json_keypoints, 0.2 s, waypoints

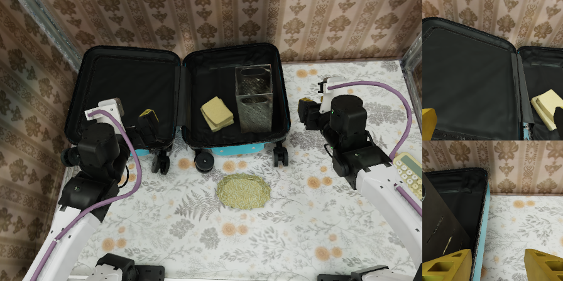R 438 -191 221, 88 17 -45, 15 -99 -9, 41. L 360 269 274, 92 5 -40, 12 -98 16, 93. Camera 14 -12 898, 41 11 -90, 5 -99 -10
{"right": {"points": [332.3, -212.0, 274.8, 433.2, -161.6, 223.9, 442.0, -221.3, 218.3]}, "left": {"points": [250.3, 263.4, 321.9, 367.2, 213.8, 283.4, 353.7, 324.6, 265.5]}}

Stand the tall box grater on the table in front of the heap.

{"right": {"points": [350.1, -181.5, 319.6, 450.3, -142.5, 258.2, 453.4, -202.7, 254.7]}}
